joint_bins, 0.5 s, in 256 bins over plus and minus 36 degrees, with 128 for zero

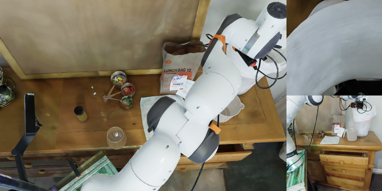R joints 7 46 5 -52 -3 113 23, 819 147 1002, 26 8 -96, 18 98 13, 45. Camera 55 -67 1871, 28 35 -89, 79 -62 0

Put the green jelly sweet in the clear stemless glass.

132 88 127 118 120 114 120 136
